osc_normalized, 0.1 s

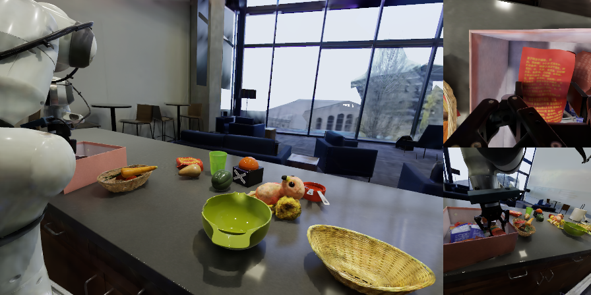R 366 459 88, -16 -28 -95, -11 96 -26, 55. Camera -127 -444 382, 89 39 -23, 41 -91 4

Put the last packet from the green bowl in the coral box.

[0.001, -0.001, -0.024, 0.000, 0.000, 0.000, -0.22]
